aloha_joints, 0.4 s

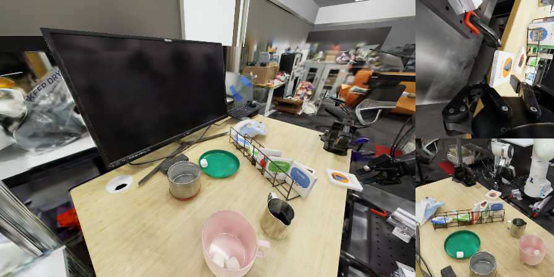R joints -39 21 -37 -158 75 116 -91, 188 -214 29, 67 38 -64, 55 32 77, 53. Camera 356 515 444, 58 -63 -51, -73 -68 1
[-0.689, 0.373, -0.643, -2.758, 1.316, 2.021, -1.586, 0.59]

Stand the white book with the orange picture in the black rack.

[-0.685, 0.372, -0.634, -2.783, 1.367, 2.033, -1.592, 0.59]
